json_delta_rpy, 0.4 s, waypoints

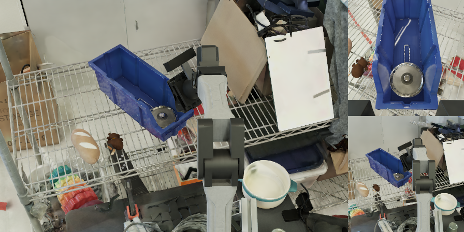R 519 -42 156, 60 38 -71, 52 -85 -2, 26. Camera -358 177 1116, 65 -15 -74, -22 -98 0

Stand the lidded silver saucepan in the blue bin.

{"arm": {"position": {"x": 1.8, "y": -0.7, "z": -2.5}, "rotation": {"roll": -0.2, "pitch": 0.1, "yaw": -0.1}, "grip": 0.36}}
